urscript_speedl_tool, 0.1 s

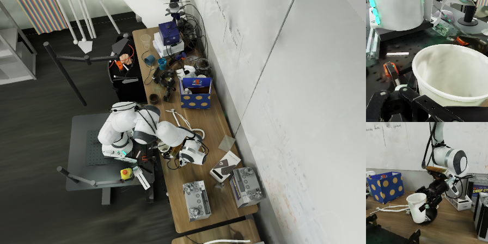R -145 1773 708, -83 39 41, 45 1 89, 84. Camera 1980, 0 89 46, 100 0 0

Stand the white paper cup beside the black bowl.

speedl(in_tool([-0.005, 0.022, 0.009, 0.30, -0.02, -0.11]), a=5)
rq_move(0)
